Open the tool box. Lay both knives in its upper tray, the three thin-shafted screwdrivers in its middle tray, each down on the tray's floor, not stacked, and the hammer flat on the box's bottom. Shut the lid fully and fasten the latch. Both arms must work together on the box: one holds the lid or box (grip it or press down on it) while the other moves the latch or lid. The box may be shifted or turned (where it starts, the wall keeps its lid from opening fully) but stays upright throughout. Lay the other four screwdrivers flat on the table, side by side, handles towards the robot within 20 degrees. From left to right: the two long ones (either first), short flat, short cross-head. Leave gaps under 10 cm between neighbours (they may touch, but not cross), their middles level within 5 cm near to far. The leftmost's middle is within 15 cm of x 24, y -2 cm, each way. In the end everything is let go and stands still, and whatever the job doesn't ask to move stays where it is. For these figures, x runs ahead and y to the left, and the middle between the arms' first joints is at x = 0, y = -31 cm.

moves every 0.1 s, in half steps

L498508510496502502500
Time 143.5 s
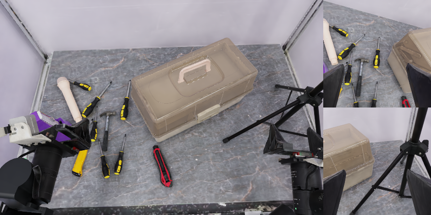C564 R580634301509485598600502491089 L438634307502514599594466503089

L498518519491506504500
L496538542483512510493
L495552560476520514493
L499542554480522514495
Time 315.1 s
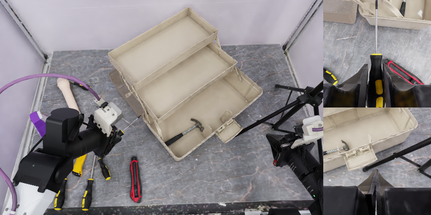C564 R572650303473530592596500528000 L466657306559561553570496428019

L495446498488502512490
L495468489492502511490
L494484487493502508490
L495492489496504506490
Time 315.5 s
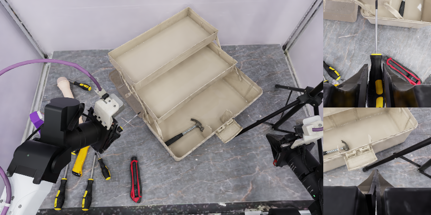C564 R572650303473530592596500528000 L466653306556565551570495429019

L494490492
L496484495
L496482497
L497484499
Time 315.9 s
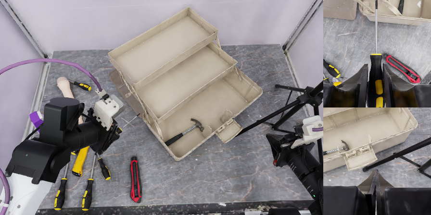C564 R572650303473530592596500528000 L466652305556566550569496428019

L498490501
hold
hold
hold
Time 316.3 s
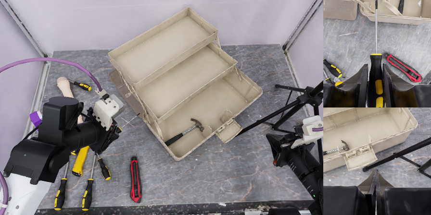C564 R572650303473530592596500528000 L466652305556567549568497427019

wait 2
L514498511
L526498521
L546498540
L561498557501498497490
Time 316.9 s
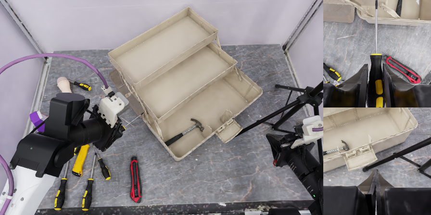C564 R572650303473530592596500528000 L470653307557568546566496425019

L563494567503496496490
L564492574505492496490
L563488576506492495490
L568486576506492495490
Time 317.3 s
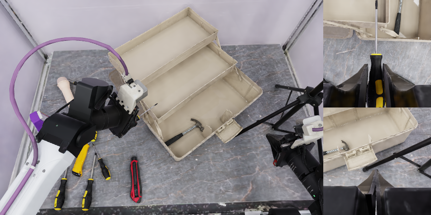C564 R572650303473530592596500528000 L480653317558568545565495424019

L548486559506492495490
L550488558505492496490
L552488557504492494490
L566486568504492494490
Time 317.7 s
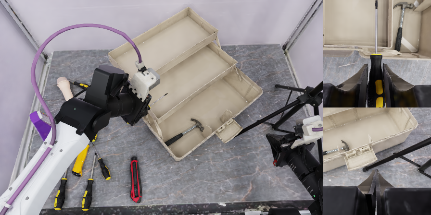C564 R572650303473530592596500528000 L488653325558568545565495424019

L553492555504494494490
L550496554503492496490
L553494555503494496490
L566488568505494496490
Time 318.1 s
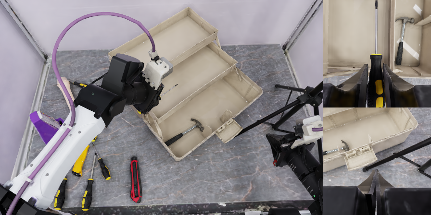C564 R572650303473530592596500528000 L496652333559567545565495424019

L571500570500494496490
L569510567498494496490
L560512560498494496490
L558514557499494498490
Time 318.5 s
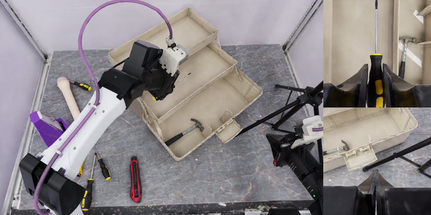C564 R572650303473530592596500528000 L507654345560566545564495423019

L558518557497494499490
L553516550497494499490
L555526549496494500490
L551534547494494501490
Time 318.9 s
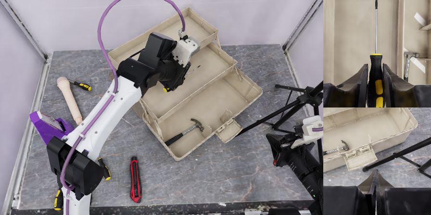C564 R572650303473530592596500528000 L516657354561565545563495423019

L542528537496494500490
L536542529496494500490
L530554521494494501490
L530554521496494500490
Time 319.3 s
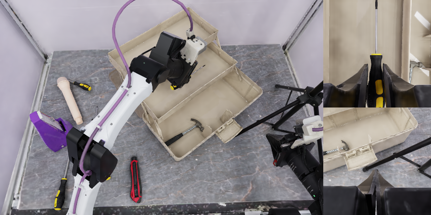C564 R572650303473530592596500528000 L521664359560567544563493423019

L532552525499494498490
L525540519501494497490
L525526519505494496490
L522520518505494496490
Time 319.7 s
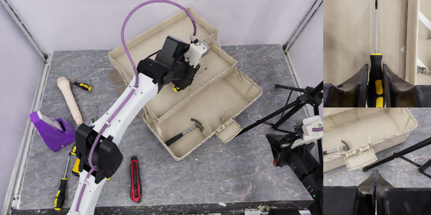C564 R572650303473530592596500528000 L524669361560567543563493423019

L521526516503494496490
L517534512501494497490
L516532510499494498490
L515526508501494497490
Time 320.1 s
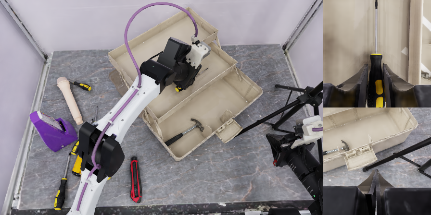C564 R572650303473530592596500528000 L526672362561566544563493423019

L515528508499494498490
L515530508499494498490
L512530506497494499490
L510526506498494501490
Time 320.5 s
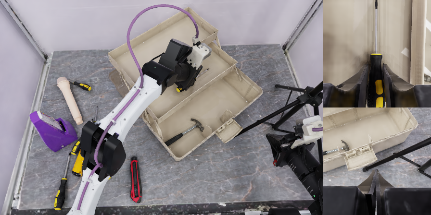C564 R572650303473530592596500528000 L527675363561566544563493423019

L509518505500494500490
L509512505500494500490
L508506503501494497490
L508504503501494497490
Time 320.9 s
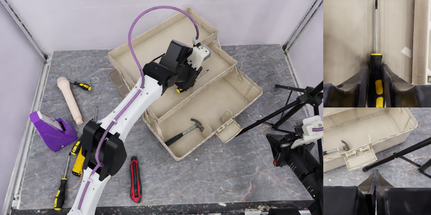C564 R572650303473530592596500528000 L527676363560567544563493423019

L508504503501494497514
L508506503501494497514
L507506501499494498513
L502510499
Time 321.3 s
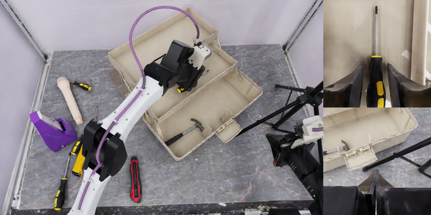C564 R572650303473530592596500528000 L528675364560565546565493424032

L498510496
L495510498
L496506500
L497502499
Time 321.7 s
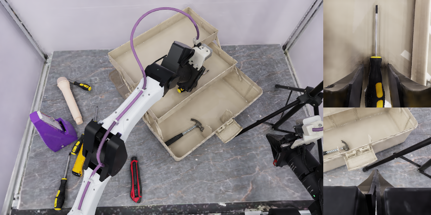C564 R572650303473530592596500528000 L529676364560566546566493425032

L496502497
L496502497
L496502497
L496502497
L496500497
hold
L496502497
hold
L496502497
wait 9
L495492494
L489482492
L481458483
L471432476
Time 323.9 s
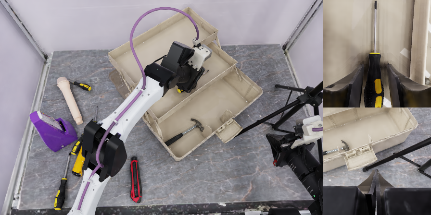C564 R572650303473530592596500528000 L527676362559568544566492425032

L467406469
L466380470507502497500
L472378465513504494500
L481384460516504492500
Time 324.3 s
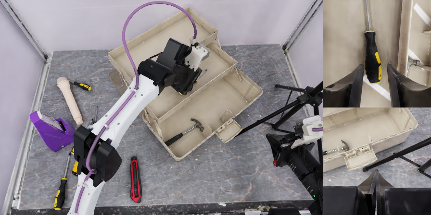C564 R572650303473530592596500528000 L522668355556572541566491425032

L493410448518506491500
L506438437519508493500
L507460441519508493506
L516464450523508491506
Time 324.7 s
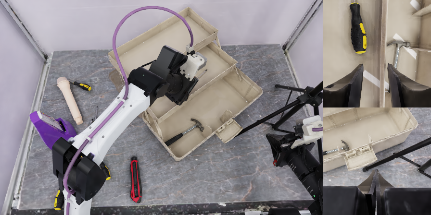C564 R572650303473530592596500528000 L518666342556574538564491424035

L505464469525506488500
L489462485527504487500
L487468500526502485500
L492472511526502485500
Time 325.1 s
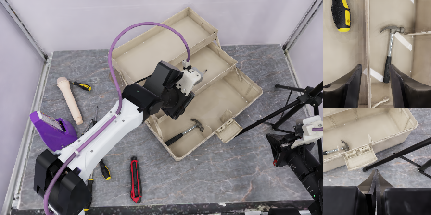C564 R572650303473530592596500528000 L514669333556574537563492422038

L506480522524502486500
L513486532523502487500
L517482536522500485500
L520478537522500485495
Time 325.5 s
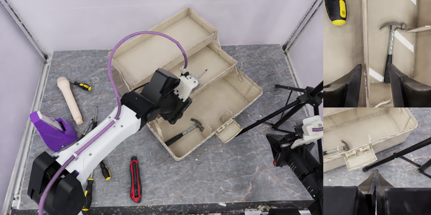C564 R572650303473530592596500528000 L513673331556574538562493422038

L520476537522500485495
L520472537520500486500
L520472537520500486500
L520470537519500489500
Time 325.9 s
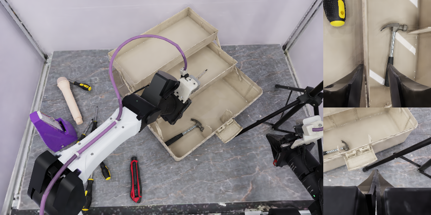C564 R572650303473530592596500528000 L513675332557572539562493422034

L519476535519500489500
L519478535517500490500
L518478533517500490500
L517476532515500490500
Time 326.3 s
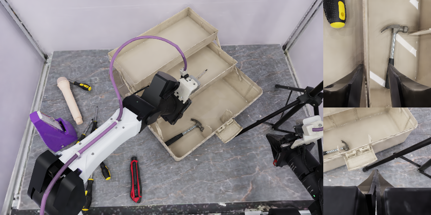C564 R572650303473530592596500528000 L514676332558571540562494422034

L517476532515500490500
L517476532515500490500
L516476530515500490500
L516476530515500490490
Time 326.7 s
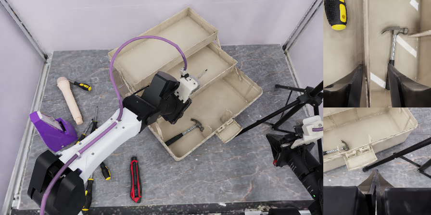C564 R572650303473530592596500528000 L514675333558570541562494422032

L514478529514500491490
L510482522511500495492
L506488517507500497500
L503494512
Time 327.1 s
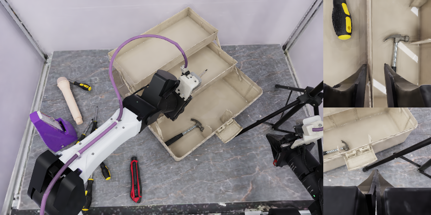C564 R572650303473530592596500528000 L516673335561566544561496421024

L502496508
L500500504
L499500503500500500477
L499498503500500500477
